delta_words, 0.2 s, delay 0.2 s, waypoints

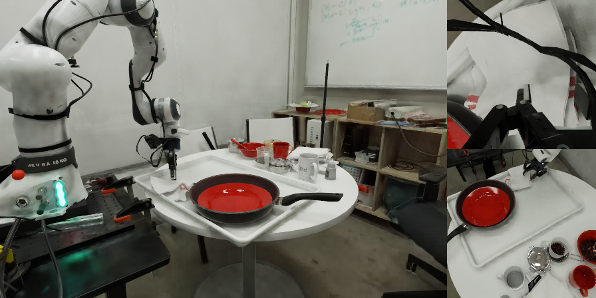R -222 409 1001, 7 87 -48, -13 49 86, 53. Camera 450, -1 28 96, 100 3 0

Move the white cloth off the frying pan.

R left 1 down 11 away 2 tipaway 1 close 41
